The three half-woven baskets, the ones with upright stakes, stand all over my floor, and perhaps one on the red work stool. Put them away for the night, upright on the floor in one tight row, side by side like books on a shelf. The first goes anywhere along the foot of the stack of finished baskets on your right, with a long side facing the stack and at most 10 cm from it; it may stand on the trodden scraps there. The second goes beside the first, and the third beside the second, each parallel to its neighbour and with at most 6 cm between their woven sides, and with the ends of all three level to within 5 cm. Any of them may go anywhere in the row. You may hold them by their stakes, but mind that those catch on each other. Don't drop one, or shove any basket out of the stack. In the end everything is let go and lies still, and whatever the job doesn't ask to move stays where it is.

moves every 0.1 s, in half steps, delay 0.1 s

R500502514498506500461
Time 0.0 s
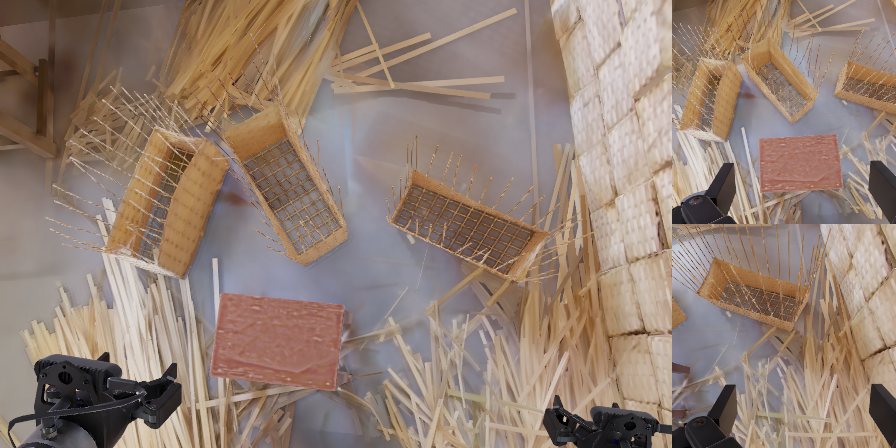C578 R580770228504587549599502489088 L419697245506588548599501486087

R497506527498510500461
R494510553496520500462
R492514567494526501479
R491518590490536501495
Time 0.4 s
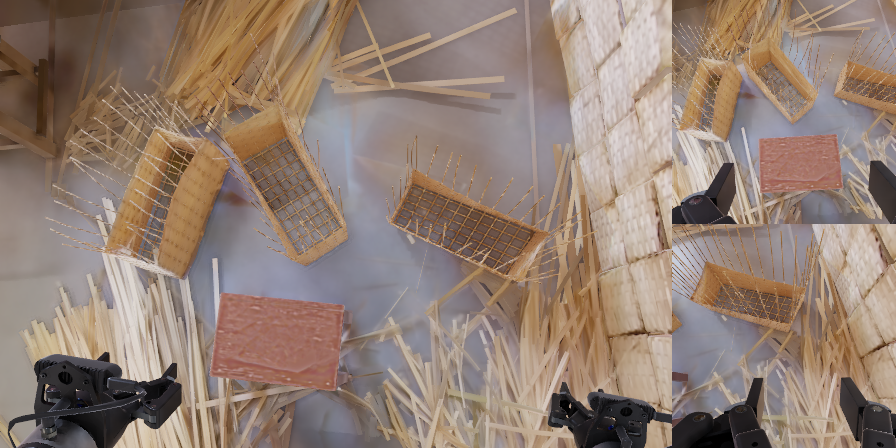C578 R579771233507588547598502481051 L419697245506588548599501486087

R488522600490540501500
R485524609490542501500
R485524607490542503500
R485526607491542505500
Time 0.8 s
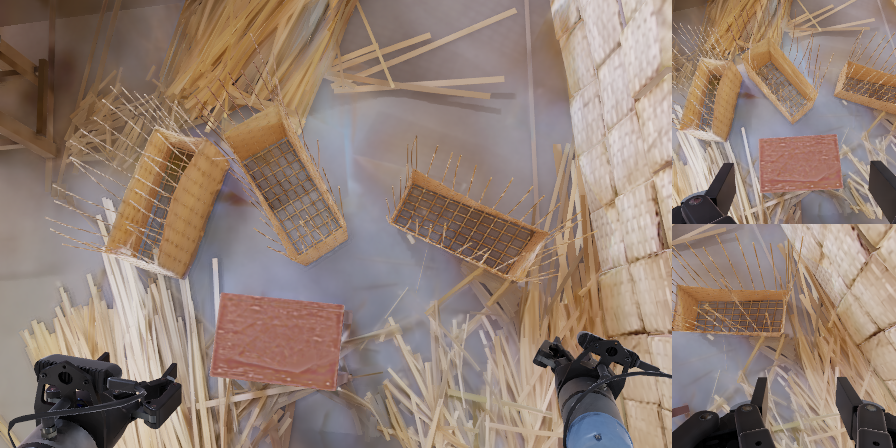C578 R577775251517591539590501457049 L419697245506588548599501486087

R485528607491542505500
R487530606491542505500
R489532606489542505500
R491536606491544507500
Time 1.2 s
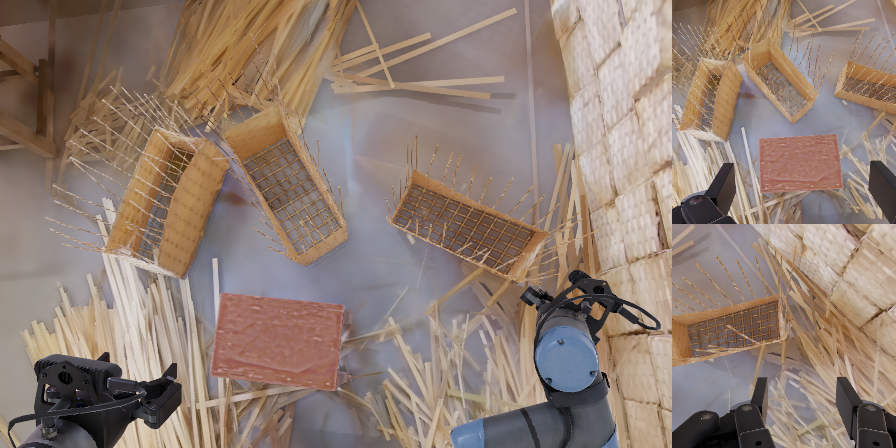C578 R574780270523593528576501435049 L419697245506588548599501486087

R491538606491542507500
R492540604491542509500
R494542601491542509500
R498548599493542509500
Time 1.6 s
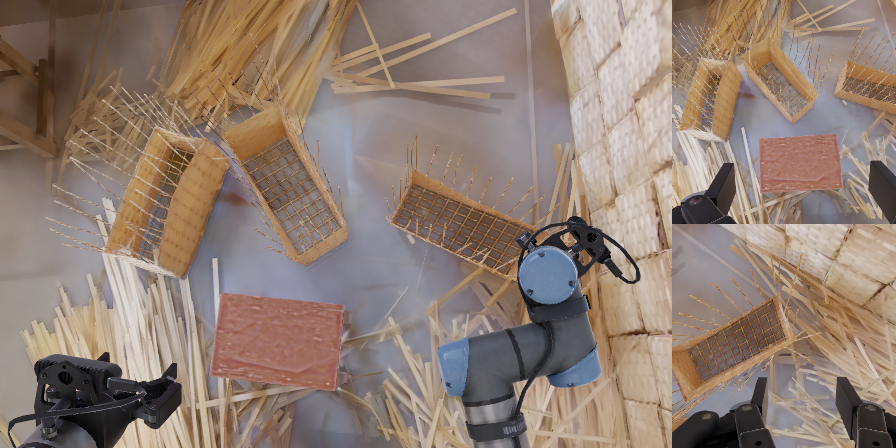C578 R573787289524596516556499417049 L419697245506588548599501486087

R498550599493542509500
R500554597493542511500
R499556595494542513500
R499562589495542513500
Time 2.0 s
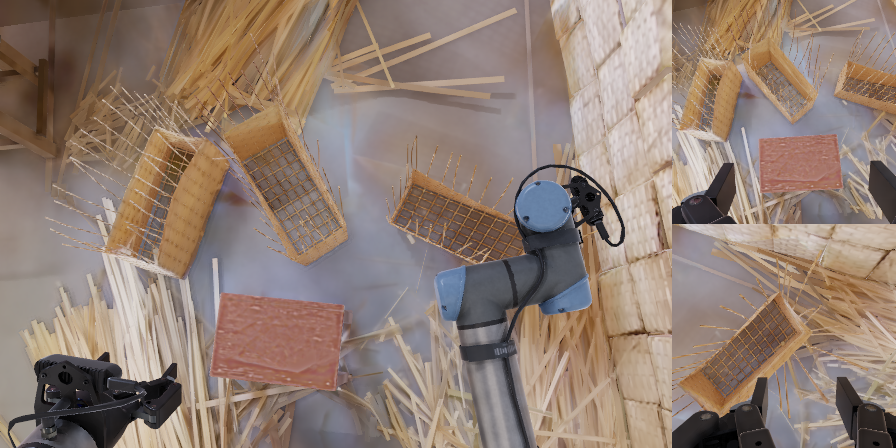C578 R572796307521598506532498405049 L419697245506588548599501486087

R498564587495542511500
R498570581497542510500
R499572579497542512500
R499576575499542512500
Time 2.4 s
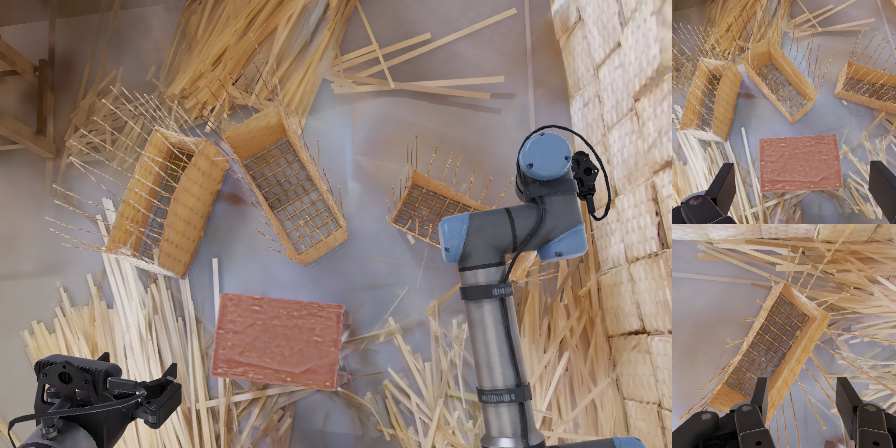C578 R572807322514599499507498400049 L419697245506588548599501486087

R501578574497542512500
R501582572499542512500
R501584570499542512500
R502580562501540510500
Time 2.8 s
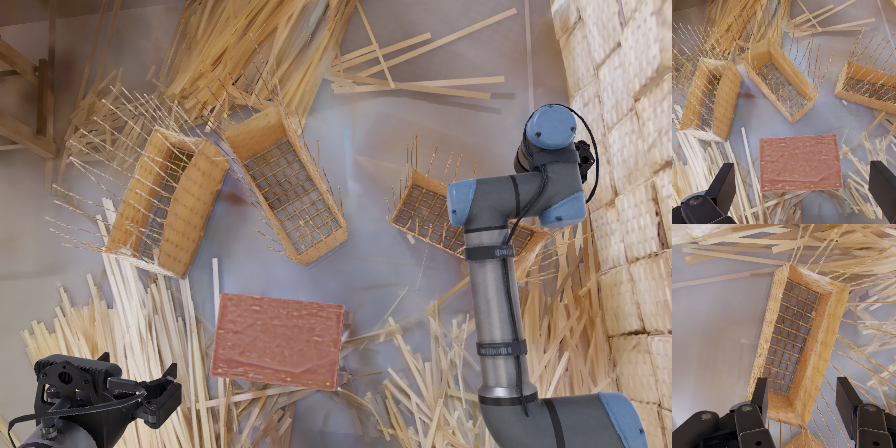C578 R571821336506600495481497402049 L419697245506588548599501486087

R501574556501536510500
R503558540501526508500
R502544532501518506500
R502522516500508502500
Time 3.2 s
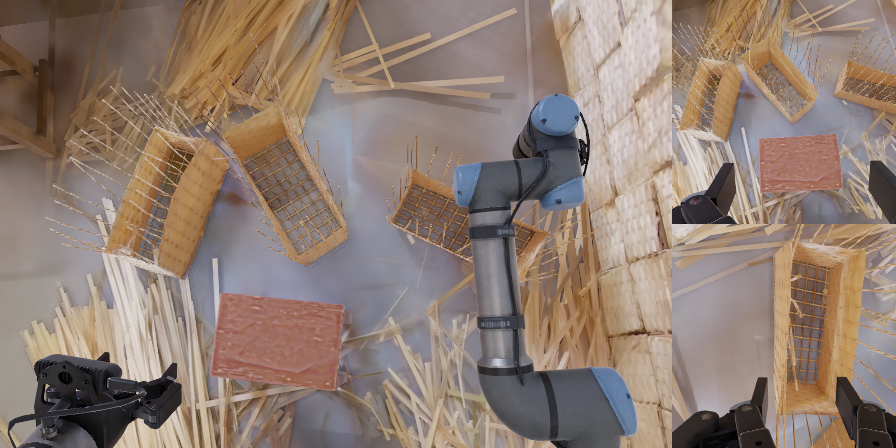C578 R571833345499600496461496408049 L419697245506588548599501486087

R501512506
R502504500
hold
R500494502
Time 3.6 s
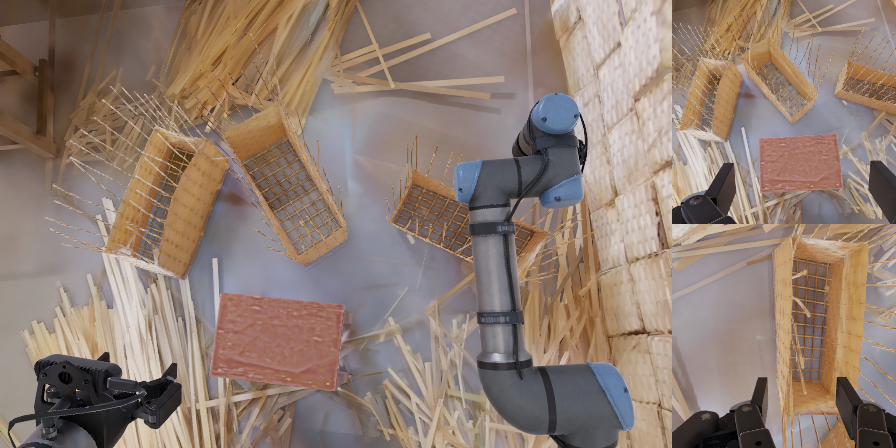C578 R572835346499600496459495409049 L419697245506588548599501486087

hold
hold
R502524496
R501546490
R501564490
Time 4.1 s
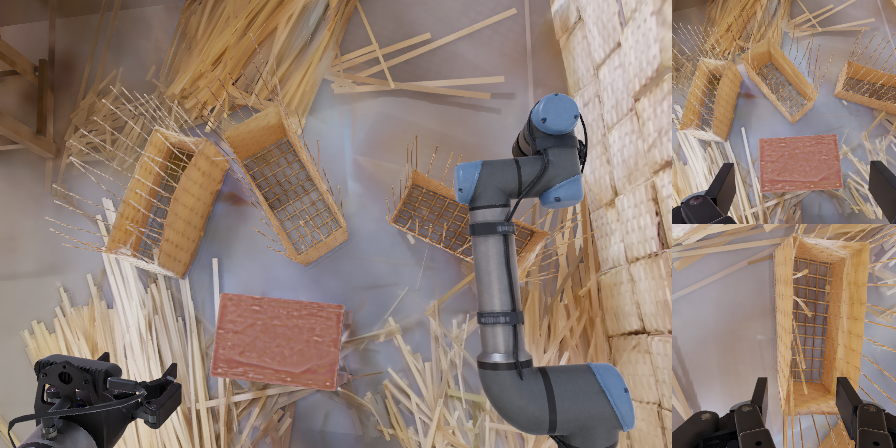C578 R572838346499600495459495409049 L419697245506588548599501486087

R499562494
R500564498
R498562498
R498550500
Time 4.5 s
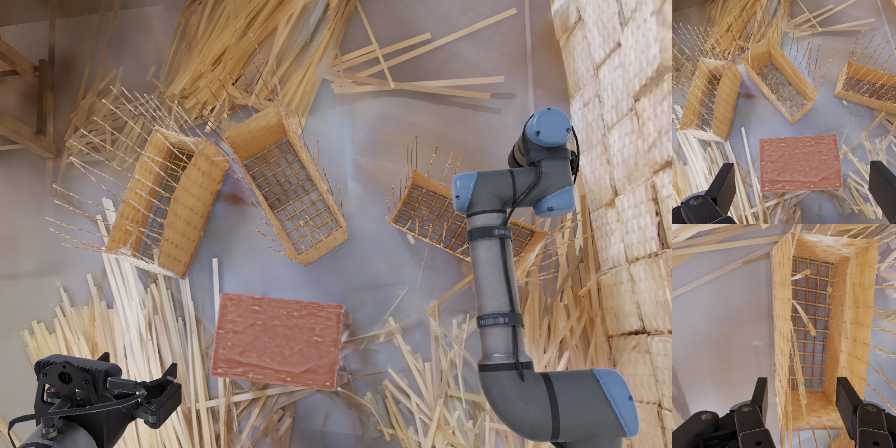C578 R572850345499600495459495409049 L419697245506588548599501486087

R498542500
R498532498
R498528498
R498514498500502500460
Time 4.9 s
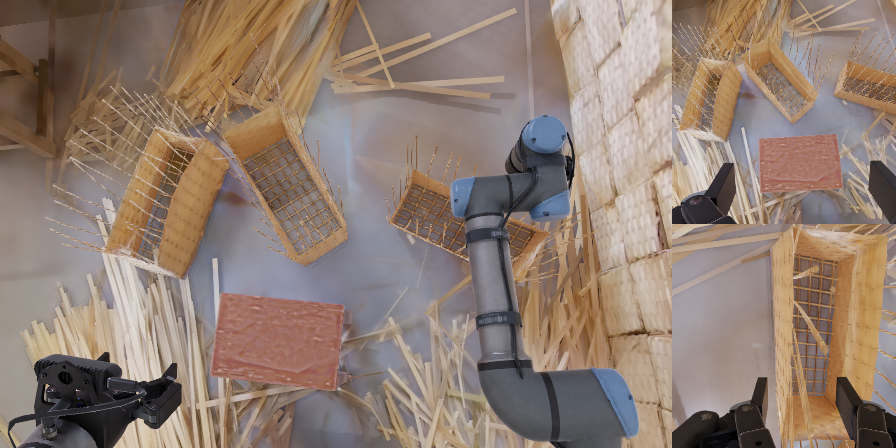C578 R572857344499600496459496409049 L419697245506588548599501486087

R498504502500502500460
R498502500500500500460
R498500502500500500470
R498502500500500500486
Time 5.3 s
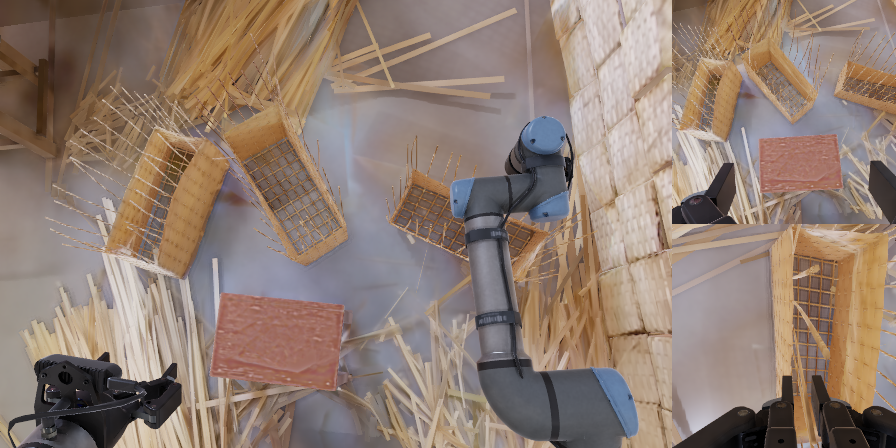C578 R572859344499600496458495409011 L419697245506588548599501486087

R498496502500500500494
hold
hold
hold
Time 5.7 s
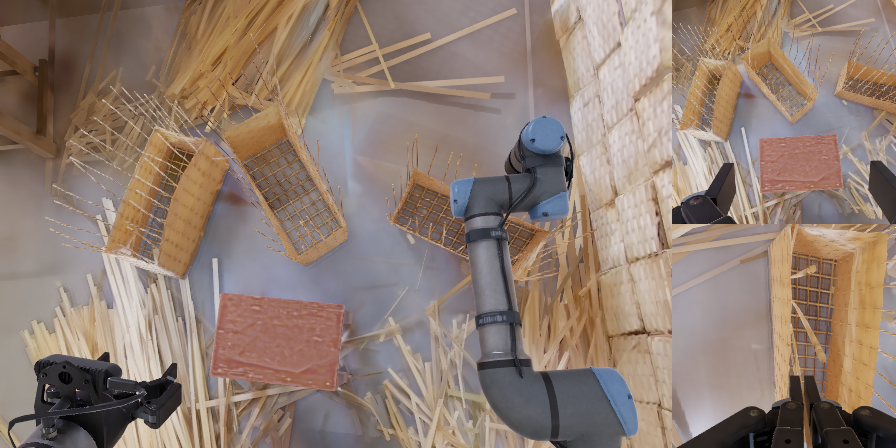C578 R572858344499600496459495409004 L419697245506588548599501486087

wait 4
R500492500
R500482498
R500464498
R500452500
R500434502
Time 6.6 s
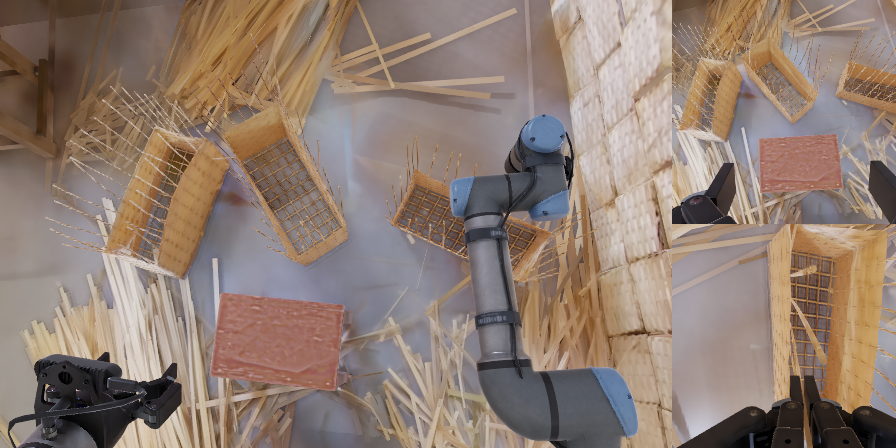C578 R571856344499600495459495409004 L419697245506588548599501486087

R502430502
R502450500
R502472502
R502492500
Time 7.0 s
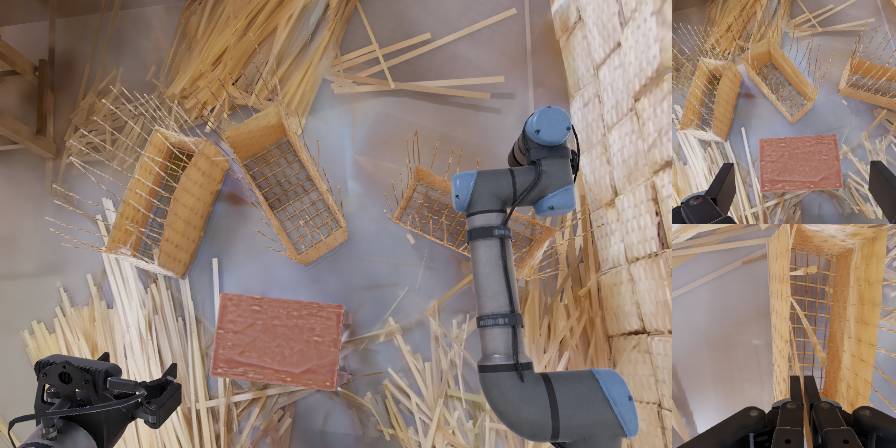C578 R571847344499600495459495409004 L419697245506588548599501486087

R502492502
R502496500
R502496500
R502496500
R502496500
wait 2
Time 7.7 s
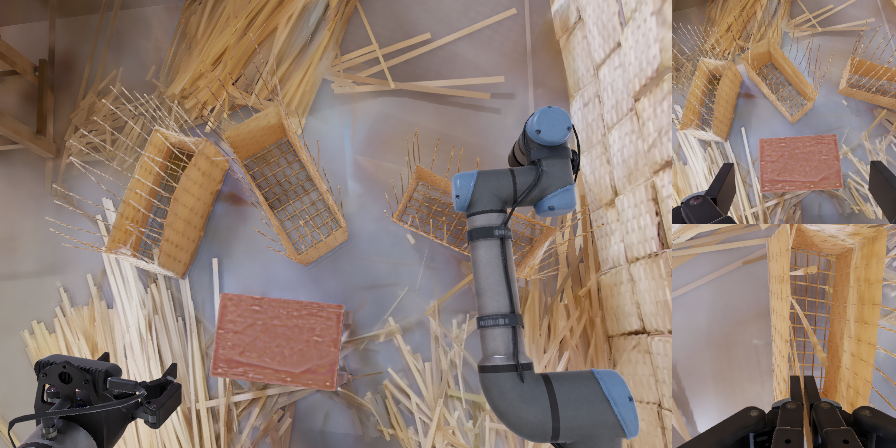C578 R571846344499600495459495409004 L419697245506588548599501486087

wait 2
R500498500500496500497
R500498500500494500497
R502498500500486500497
R504498500500482500497
